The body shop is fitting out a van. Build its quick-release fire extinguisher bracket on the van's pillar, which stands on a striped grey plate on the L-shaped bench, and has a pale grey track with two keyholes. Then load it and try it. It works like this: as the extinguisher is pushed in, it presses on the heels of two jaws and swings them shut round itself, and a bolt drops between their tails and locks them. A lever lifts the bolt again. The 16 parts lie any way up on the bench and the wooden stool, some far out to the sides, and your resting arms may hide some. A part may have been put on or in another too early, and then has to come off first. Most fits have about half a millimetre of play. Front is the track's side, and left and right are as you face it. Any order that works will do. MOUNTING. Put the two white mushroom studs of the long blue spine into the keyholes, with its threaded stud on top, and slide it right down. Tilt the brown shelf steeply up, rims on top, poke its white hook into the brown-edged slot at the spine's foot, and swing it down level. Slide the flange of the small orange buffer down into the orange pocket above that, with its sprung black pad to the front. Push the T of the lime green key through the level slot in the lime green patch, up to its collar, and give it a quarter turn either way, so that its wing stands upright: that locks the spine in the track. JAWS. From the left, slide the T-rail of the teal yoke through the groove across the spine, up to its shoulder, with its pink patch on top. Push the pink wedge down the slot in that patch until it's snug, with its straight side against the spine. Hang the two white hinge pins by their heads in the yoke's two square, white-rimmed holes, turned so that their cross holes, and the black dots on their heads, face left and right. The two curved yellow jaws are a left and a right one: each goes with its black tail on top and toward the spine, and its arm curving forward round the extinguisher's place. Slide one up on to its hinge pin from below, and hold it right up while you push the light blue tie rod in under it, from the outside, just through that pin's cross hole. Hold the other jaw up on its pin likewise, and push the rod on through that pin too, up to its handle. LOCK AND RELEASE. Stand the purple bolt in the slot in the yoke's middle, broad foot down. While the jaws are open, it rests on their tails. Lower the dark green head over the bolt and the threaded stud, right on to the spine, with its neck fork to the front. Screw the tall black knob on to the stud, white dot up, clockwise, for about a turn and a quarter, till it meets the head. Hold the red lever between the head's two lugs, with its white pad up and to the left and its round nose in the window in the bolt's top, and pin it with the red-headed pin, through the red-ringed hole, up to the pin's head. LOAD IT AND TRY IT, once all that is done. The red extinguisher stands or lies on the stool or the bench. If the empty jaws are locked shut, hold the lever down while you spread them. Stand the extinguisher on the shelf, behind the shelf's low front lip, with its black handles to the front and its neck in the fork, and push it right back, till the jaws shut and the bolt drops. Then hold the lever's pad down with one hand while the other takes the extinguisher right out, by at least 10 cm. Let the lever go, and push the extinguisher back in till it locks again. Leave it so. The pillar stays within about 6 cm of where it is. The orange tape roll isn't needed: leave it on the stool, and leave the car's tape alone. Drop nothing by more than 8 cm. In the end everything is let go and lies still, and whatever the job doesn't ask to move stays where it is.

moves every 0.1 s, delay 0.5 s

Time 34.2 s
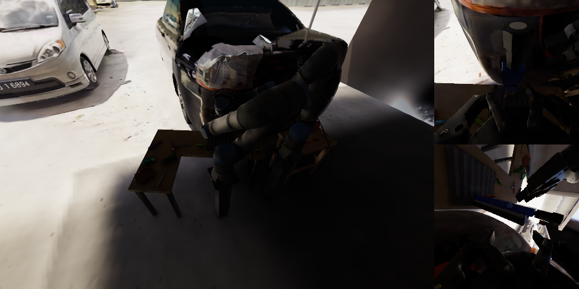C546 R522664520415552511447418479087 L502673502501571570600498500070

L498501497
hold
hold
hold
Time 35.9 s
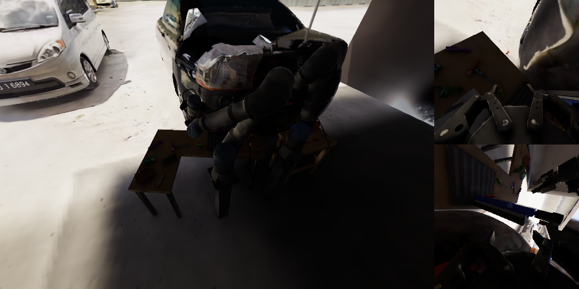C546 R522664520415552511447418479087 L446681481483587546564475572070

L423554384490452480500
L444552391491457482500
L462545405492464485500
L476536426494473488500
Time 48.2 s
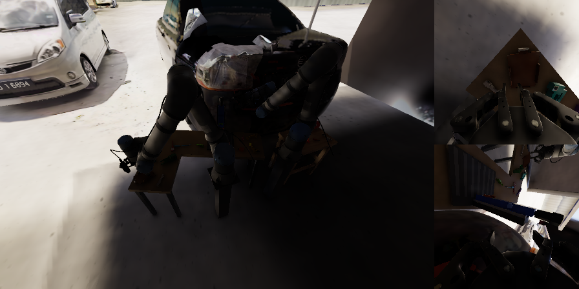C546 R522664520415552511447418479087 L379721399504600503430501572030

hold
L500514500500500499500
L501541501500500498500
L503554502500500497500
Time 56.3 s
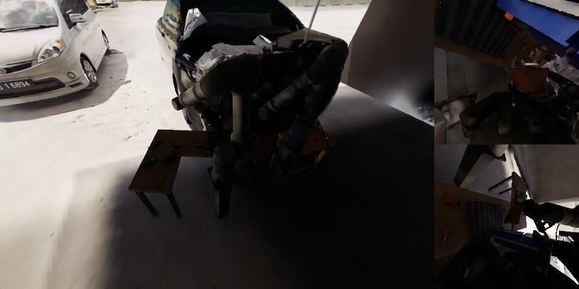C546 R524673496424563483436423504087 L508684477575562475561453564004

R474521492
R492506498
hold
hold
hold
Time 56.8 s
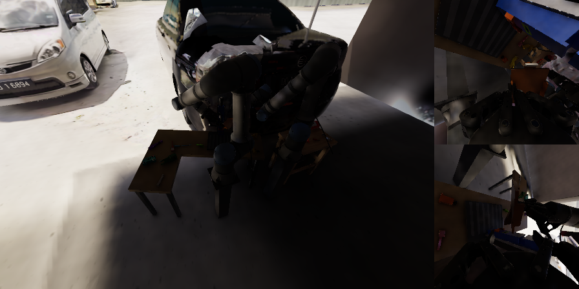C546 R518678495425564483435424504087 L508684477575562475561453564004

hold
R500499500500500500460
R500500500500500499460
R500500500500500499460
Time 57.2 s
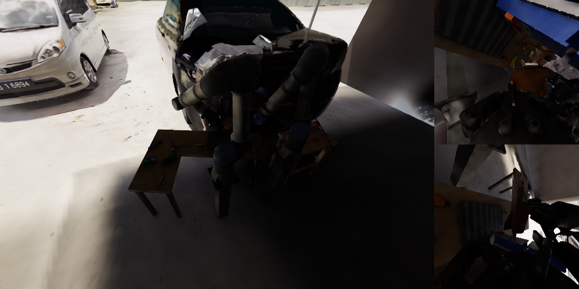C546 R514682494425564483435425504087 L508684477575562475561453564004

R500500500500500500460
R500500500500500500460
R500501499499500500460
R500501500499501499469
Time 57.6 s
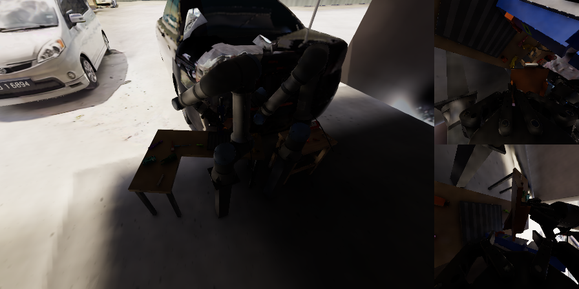C546 R514682494425564483435425504078 L508684477575562475561453564004

R500500500500500500483
R500500500500500500493
R500500500500500500493
R500500500500500500493
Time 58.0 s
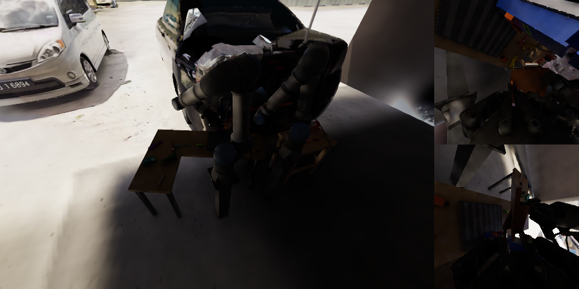C546 R514681494425564483434425504024 L508684477575562475561453564004

hold
hold
hold
hold
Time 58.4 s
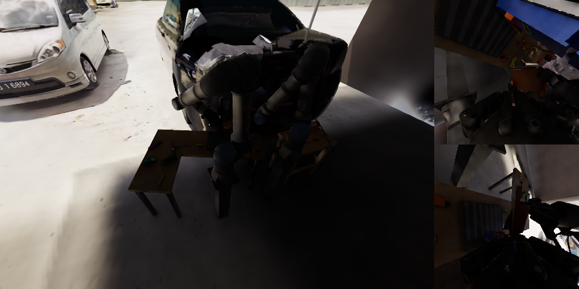C546 R514682494425564483434425505007 L508684477575562475561453564005

hold
hold
hold
hold
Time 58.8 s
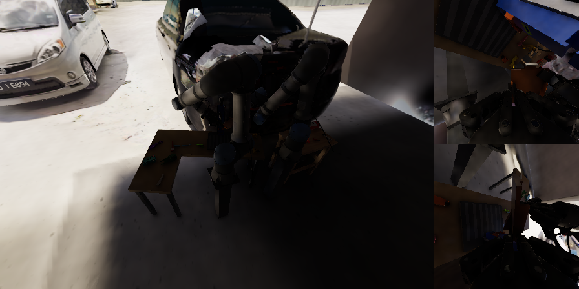C546 R514682494425564483434425504007 L508684477575562475561453564005

L500500500500500500514
L500500500500500500512
L500500500500500500512
L500499499
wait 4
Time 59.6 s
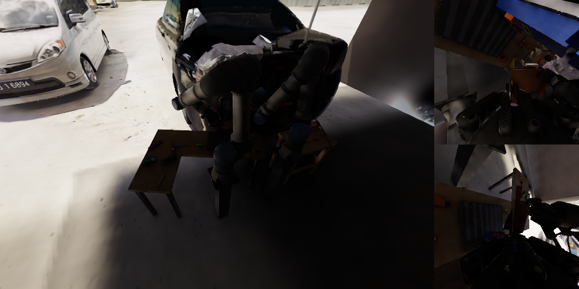C546 R514682494425564483434425504007 L508684477575562475561453564016

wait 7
L488491505
L467474512
L458466515
L472478510
L492493503
hold
hold
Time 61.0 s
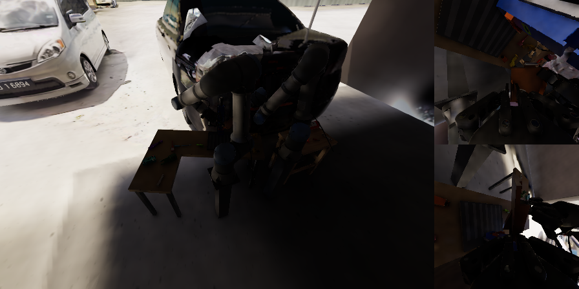C546 R514682494425564483434425504007 L505682477575562475561453564016

hold
L497500501498498500500
L490497500494492502500
L479494500488484503500
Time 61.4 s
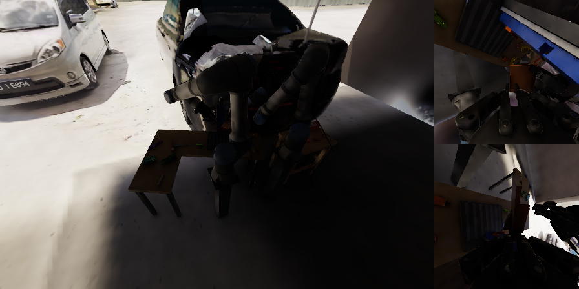C546 R514682494425564483434425504007 L496675480575562475561453564016

L469490499483476505500
L463489498479471505500
L460488496477469504500
L461488494478470503500
L464488494480472502500
L472491494483477501500
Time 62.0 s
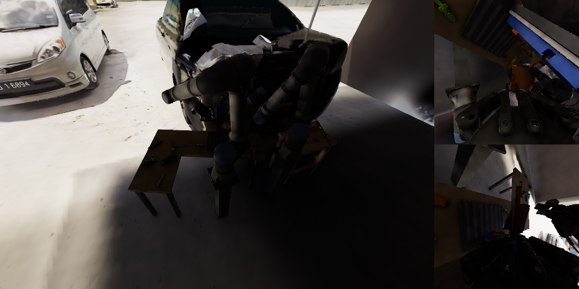C546 R514682494425564483434425504007 L492673480576561479553461575016

L481494496489485501500
L491497498495494501500
L497499500
hold
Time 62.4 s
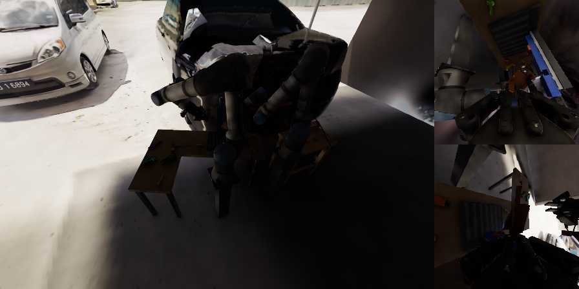C546 R514682494425564483434425504007 L477669478579561493517490598016

hold
hold
R500500499499501500493
R499501499498503500493
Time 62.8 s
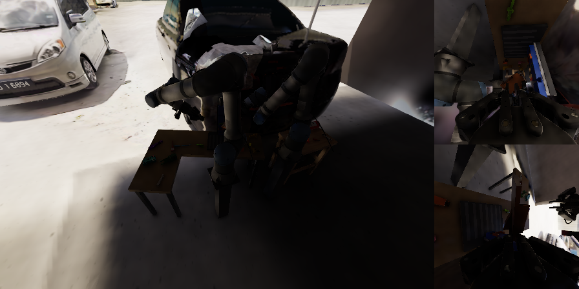C546 R514682494425564483434425504007 L472667477579561497504500600016

R499503499495505499493
R498506498493507498493
R498508497490509496493
R497509496489511496493
R497510497487514496493
R497511496486515496493
R496512495484517495493
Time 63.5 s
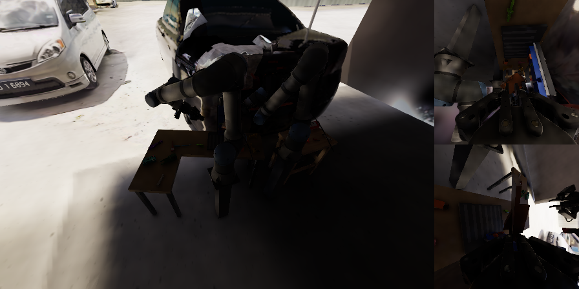C546 R513682494425564484434425510007 L472667477579561497504500600016

R496513495483518495493
R496513495482519495493
R497513495482519496493
R497512494482520496493
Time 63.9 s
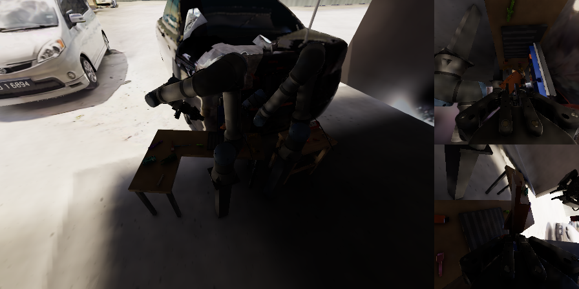C546 R512685492426566486434431530007 L472667477579561497504500600016

R497512494482520496493
R497512494482520496493
R498512494482520496493
R498511494483519497493
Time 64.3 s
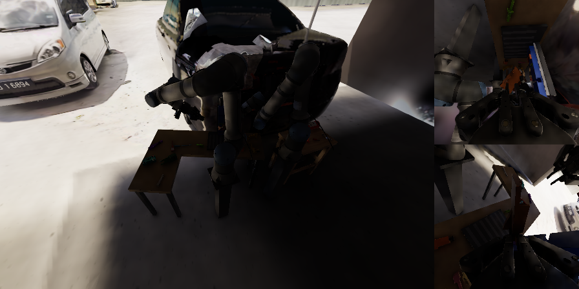C546 R511689491427567488440445558007 L472667477579561497504500600016

R498509494484518497493
R498509495485517498493
R499508495486516498493
R499508496488514499493
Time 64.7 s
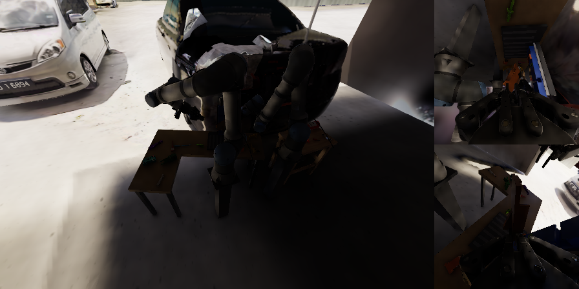C546 R510693488428568491456464582007 L472667477579561497504500600016

R499506496490512499493
R499505497492510499493
R500504498494507499493
R500503499496504499493
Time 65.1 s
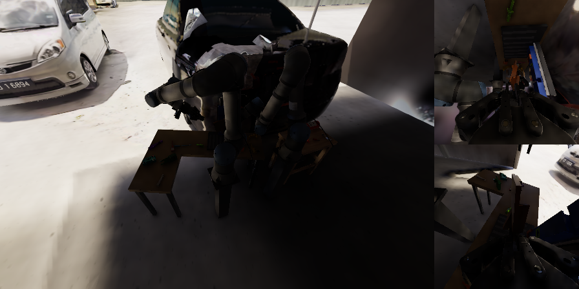C546 R509696486428569494475483595007 L472667477579561497504500600016

hold
hold
hold
hold
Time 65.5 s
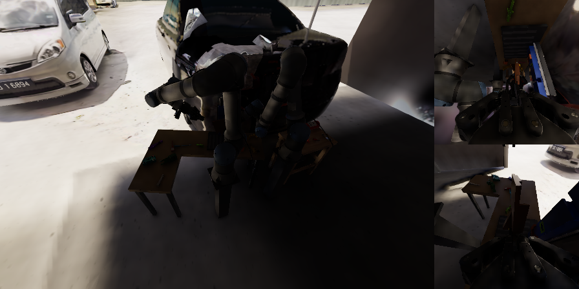C546 R509698485428569496489495599007 L472667477579561497504500600016

hold
R494500499500501501493
R479502494500504504493
R461504486500507508493
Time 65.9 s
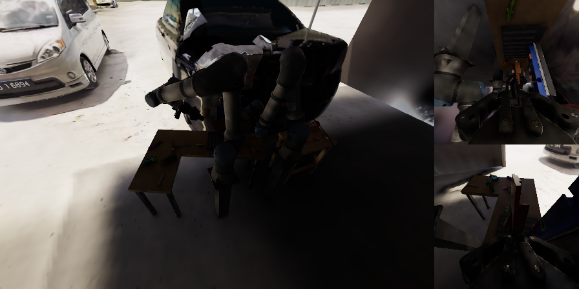C546 R509699485429570496492498600007 L472667477579561497504500600016

R452505478499508510493
R456505476498508510493
R470503482498506507493
R487503491498503504493
R497501498
hold
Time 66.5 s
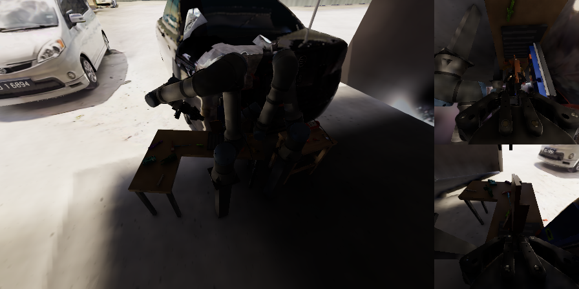C546 R500699482424565500497498600007 L472667477579561497504500600016

hold
hold
L505504499500500500509
L509507499500500500509
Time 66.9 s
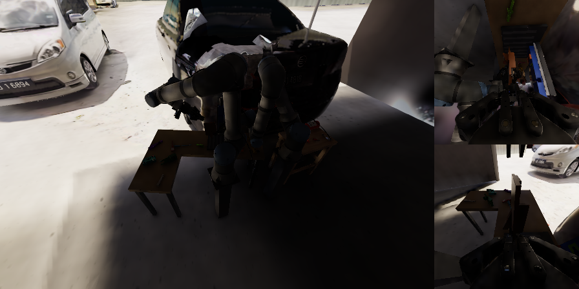C546 R490700476419558503504500600007 L472667477579561497504500600016

L512509499500500500509
L511507500
L510506499
L509505499
L507504499
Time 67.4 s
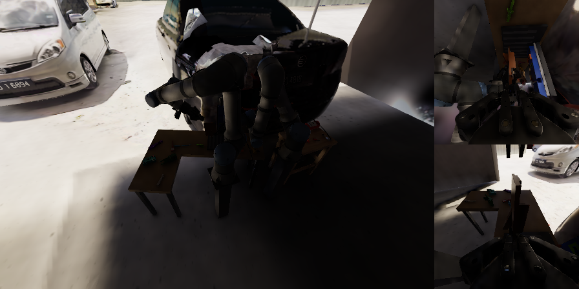C546 R490700476419558503504500600007 L473668477579561496504500600024

L506504500
L506504500
L506504500
L506503500
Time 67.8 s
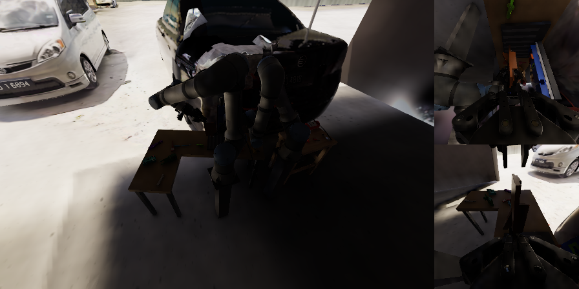C546 R490700476419558503504500600007 L476671477579561496504500600025

L505503500
L505503500500499501500
L504503499
L504502499
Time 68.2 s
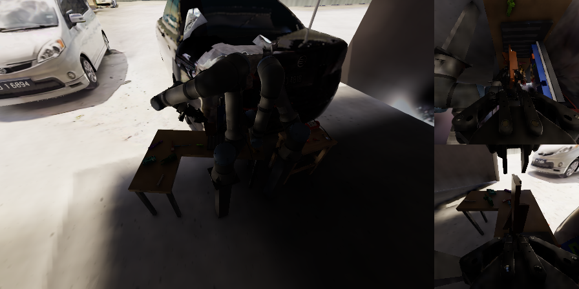C546 R490700476419558503504500600007 L479672477579561496504500600025

L504502500
L504502500
L503502500
L502501500
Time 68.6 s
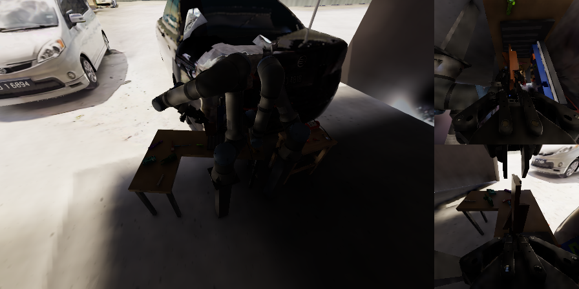C546 R490700476419558503504500600007 L480673477579562497504500600025

L502501500
L503501500
L503501500
L503501500
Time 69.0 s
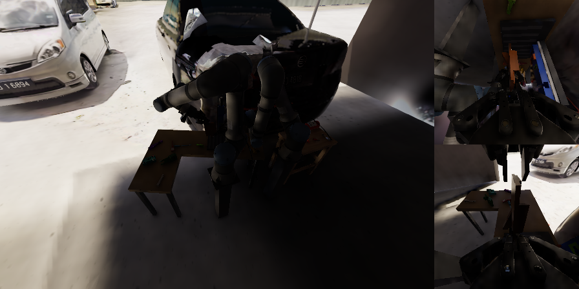C546 R490700476419558503504500600007 L481674477579562497504500600025

L503501500
L503502500
L503501500
L502502499
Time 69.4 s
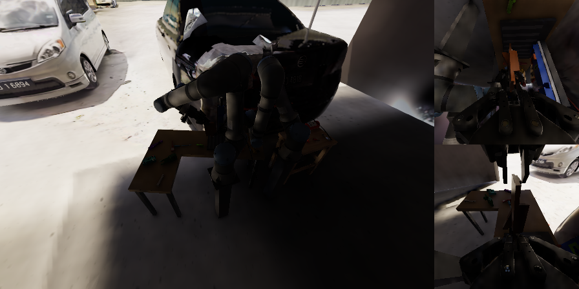C546 R490700476419558503504500600007 L482675477579562497504500600025

L502501499
hold
hold
L501500500500500500475
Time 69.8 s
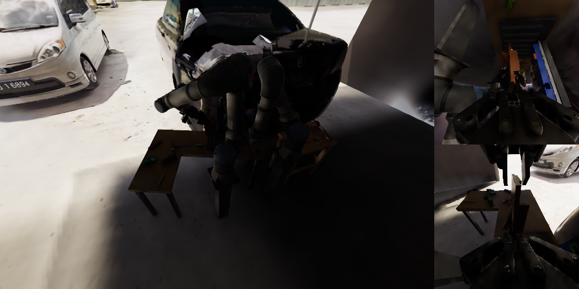C546 R490700476419558503504500600007 L483675477579562497504500600025

L501500500500500500475
L500500500500500500475
L500500500500500500490
L500500500500500500490
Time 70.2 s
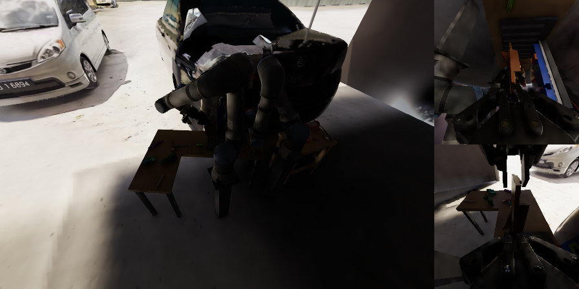C546 R490700476419558503504500600007 L483676476579562497504500600025

L500500500500500500490
hold
hold
hold
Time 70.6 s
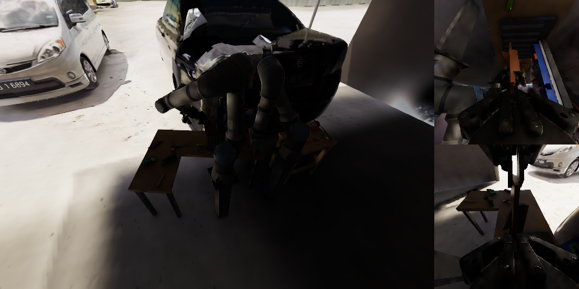C546 R490700476419558503504500600007 L484676476579562497504500600010

hold
hold
hold
hold
hold
R500500500501500500514
R500500500500500500512
R500500500500500500512
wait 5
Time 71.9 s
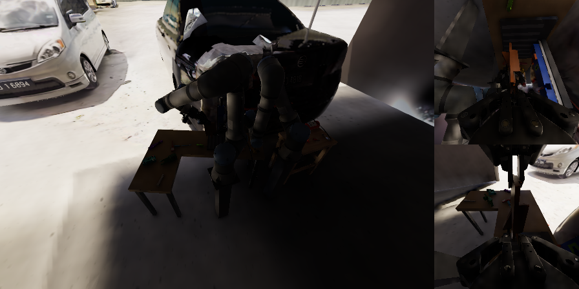C546 R490700476419558503504500600018 L484676477579562497504500600010

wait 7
R512490500
R535473498
R546466498
R531477498
R510493500
hold
hold
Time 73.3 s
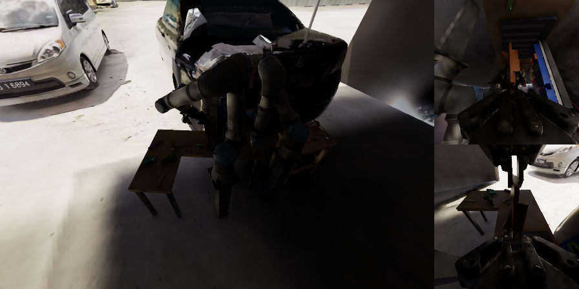C546 R492699476419559503504500600019 L484676476579562497504500600010

hold
hold
R500500500518486499500
R500500500537473499500
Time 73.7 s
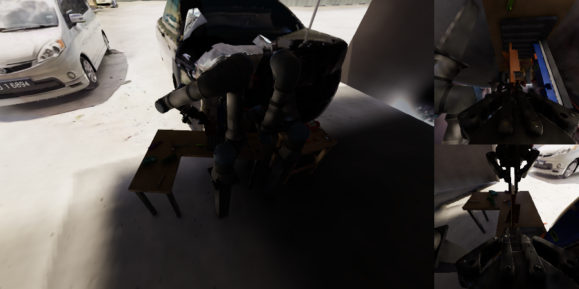C546 R502692475419558503504500600019 L484676476579562497504500600010

R500500500551463498500
R500499500551464498500
R500500500551463498540
R500500500551463498540
R500478500532476499540
R500457501514491499540
R503457505501501500540
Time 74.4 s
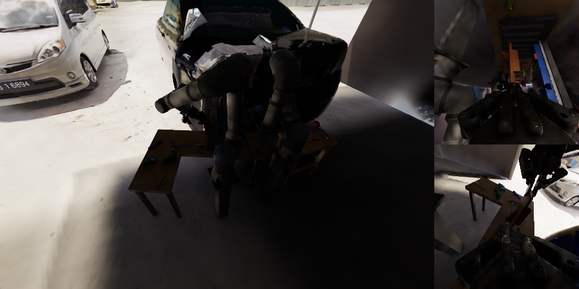C546 R502692475419558502472458586019 L484676476579562497504500600010

R506477510502501500531
R508493513503501499519
R508493513503501499508
R508492513
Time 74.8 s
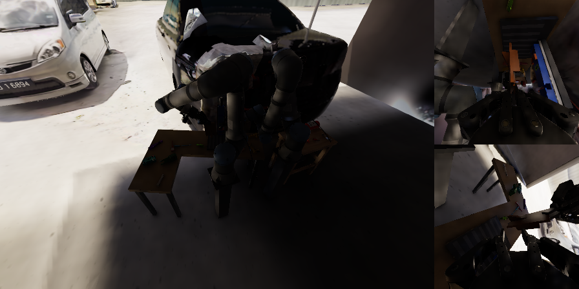C546 R502688475419559502446425538049 L484676476579562497504500600010

R509492513502501499500
R507493510
R507496510502501499500
R507499512503501499500
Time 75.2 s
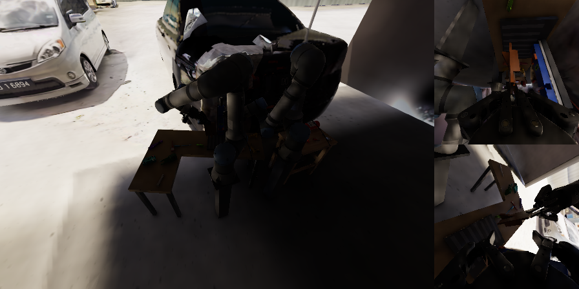C546 R504679479420559505446424537087 L484676476579562497504500600010

R509499514503501499500
R509500515503501499500
R510500514502501499500
R509500514503501498500
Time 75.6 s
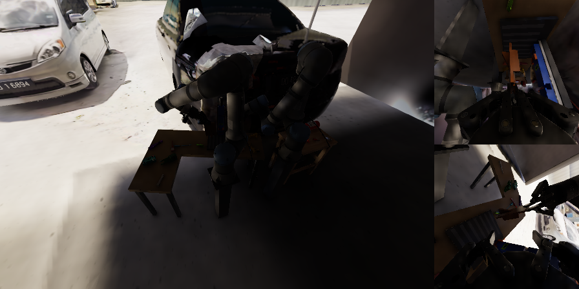C546 R507677483421560507446424536087 L484676476579562497504500600010

R509499514503501498500
R506499510
R506499510502501500500
R507500510502501499500
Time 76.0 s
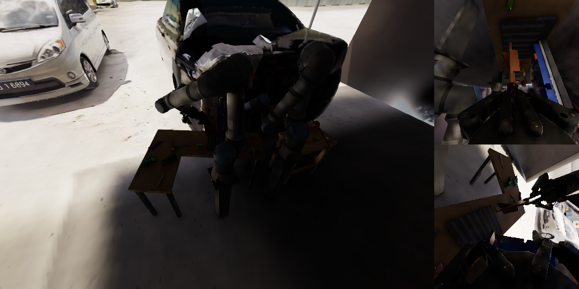C546 R510677488421561510445424534087 L484676476579562497504500600010

R509500514503501499500
R510500514503501498500
R509499515503501499500
R509499514502501499500
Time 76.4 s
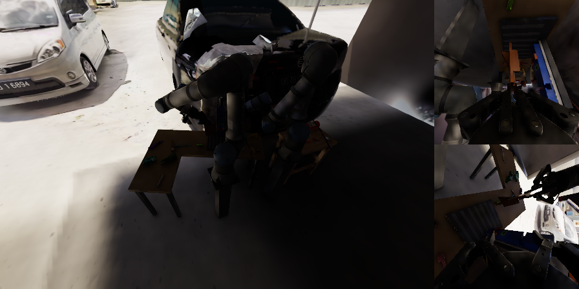C546 R513677492423562513444424532087 L484676476579562497504500600010

R508499514502501499500
R506500509
R506502509502501499500
R506505510502501499500
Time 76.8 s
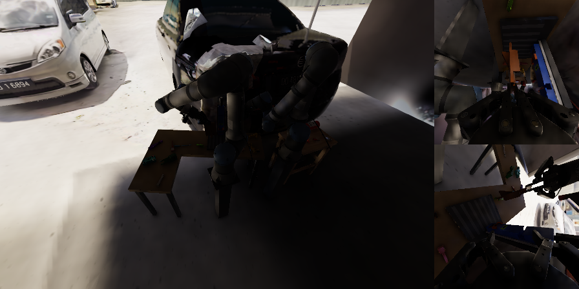C546 R516677497424563516443423530087 L484676476579562497504500600010

R508507513503501499500
R508508513503501499500
R508507513
R509508513502501499500
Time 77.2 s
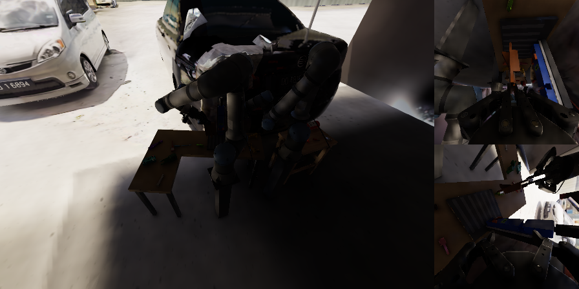C546 R518677501425563518443423529087 L484676476579562497504500600010

R507506510
R504509505
R501513502501501499500
R501517500
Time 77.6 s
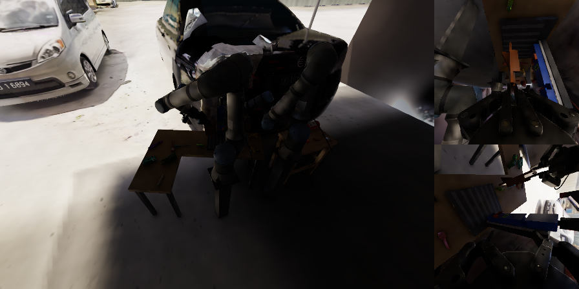C546 R521680506426564522442423527087 L484676476579562497504500600010

R500517500
R501517500
R500517501
R501516500
